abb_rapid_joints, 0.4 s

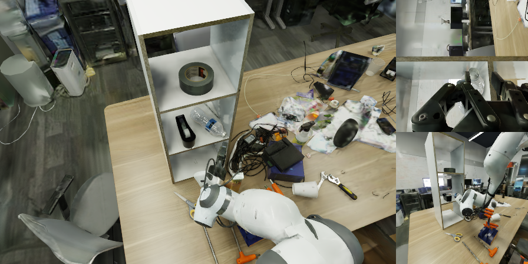R joints -7 23 17 -126 -135 110 64, 706 -37 346, 83 -55 -3, -3 2 -100, 41. Camera 201 223 1264, 55 -15 -82, -28 -96 -1
MoveAbsJ [-7.0,23.4,17.4,-126.1,-135.4,109.8,63.7], vmax, fine, tool0;
g_MoveTo 40.6;

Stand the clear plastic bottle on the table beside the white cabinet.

MoveAbsJ [-6.5,24.0,16.9,-125.6,-135.9,109.2,64.2], vmax, fine, tool0;
g_MoveTo 40.9;
